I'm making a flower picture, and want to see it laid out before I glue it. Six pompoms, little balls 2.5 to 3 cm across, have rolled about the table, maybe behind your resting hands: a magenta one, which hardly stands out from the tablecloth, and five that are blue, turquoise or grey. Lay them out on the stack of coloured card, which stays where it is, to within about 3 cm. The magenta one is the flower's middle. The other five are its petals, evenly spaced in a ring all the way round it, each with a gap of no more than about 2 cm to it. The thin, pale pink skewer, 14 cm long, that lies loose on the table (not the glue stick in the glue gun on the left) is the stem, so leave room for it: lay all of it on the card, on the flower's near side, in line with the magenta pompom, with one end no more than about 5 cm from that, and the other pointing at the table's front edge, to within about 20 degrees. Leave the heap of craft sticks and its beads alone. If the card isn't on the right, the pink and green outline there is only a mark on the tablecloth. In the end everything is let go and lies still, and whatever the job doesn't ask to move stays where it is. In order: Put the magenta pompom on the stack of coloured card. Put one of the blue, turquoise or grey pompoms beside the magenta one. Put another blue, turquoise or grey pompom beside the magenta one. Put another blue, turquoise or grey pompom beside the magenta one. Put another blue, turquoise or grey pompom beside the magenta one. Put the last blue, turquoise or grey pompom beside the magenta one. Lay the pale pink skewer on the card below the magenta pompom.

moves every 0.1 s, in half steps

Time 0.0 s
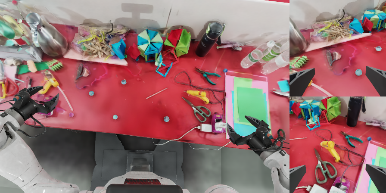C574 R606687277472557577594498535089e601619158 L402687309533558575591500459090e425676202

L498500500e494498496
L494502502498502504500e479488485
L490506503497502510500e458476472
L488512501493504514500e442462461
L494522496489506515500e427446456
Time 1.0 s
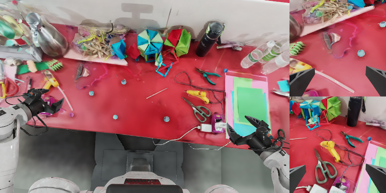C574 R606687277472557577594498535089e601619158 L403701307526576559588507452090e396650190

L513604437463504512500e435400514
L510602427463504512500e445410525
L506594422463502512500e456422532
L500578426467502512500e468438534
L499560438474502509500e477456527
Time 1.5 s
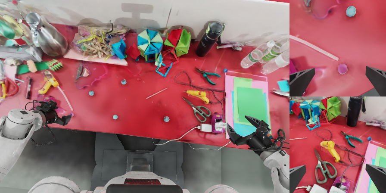C574 R606687277472557577594498535089e601619158 L405723291519592534587500450090e384631196

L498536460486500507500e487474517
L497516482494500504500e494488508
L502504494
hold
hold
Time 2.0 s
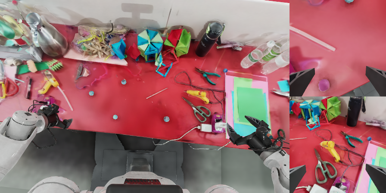C574 R606687277472557577594498535089e601619158 L404726287517594531587501450090e383628198

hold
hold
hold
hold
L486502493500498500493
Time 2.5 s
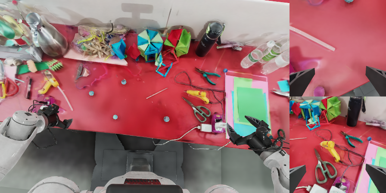C574 R606687277472557577594498535089e601619158 L404726287517594530587501450089e383628197

L473504485500494500493
L448508473500484500480
L434510462500480498483
L434510462498482500480
L440508465498484500487
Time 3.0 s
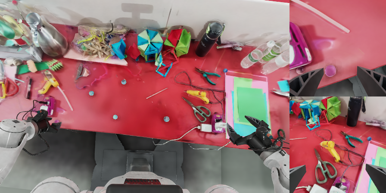C574 R606687277472557577594498535089e601619158 L392727280514594532592500461060e386628190

L459504476500488500489
L469504482500490500495
L484502493
L492502496
hold
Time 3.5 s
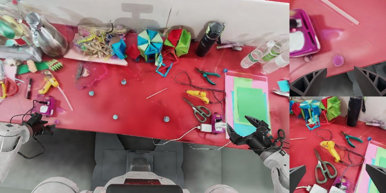C574 R606687277472557577594498535089e601619158 L387728278512594532594500466052e387629188

hold
L498518506
L501536512
L505548520
L505554524
L503540522
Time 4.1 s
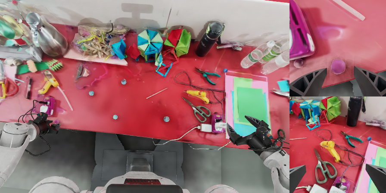C574 R606687277472557577594498535089e601619158 L388739280512594532594499466052e385632193

L501524518
L499510514502500502494
L498504506500500502494
L498500504500500500488
L498500502500500500488
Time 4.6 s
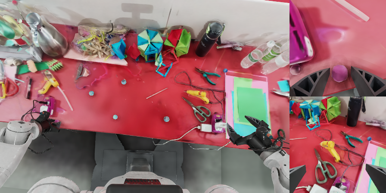C574 R606687277472557577594498535089e601619158 L388741282512594532594500466040e385634196

L498498502500500500488
L500498502500500500488
L500500500500500500488
L500500500500500500488
L500500500500500500488
